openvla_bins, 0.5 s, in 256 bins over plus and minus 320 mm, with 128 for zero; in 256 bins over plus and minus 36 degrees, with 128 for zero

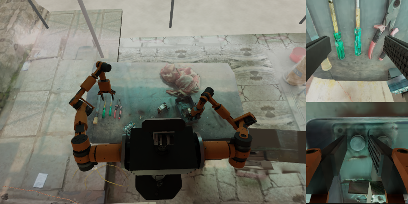R 331 128 1389, 1 45 89, -96 26 -12, 31. L -366 -18 1394, 2 74 67, 100 -4 2, 71. Camera 1322, -1 -46 -89

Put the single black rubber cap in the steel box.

129 113 98 127 129 129 247 128 128 128 128 128 128 255
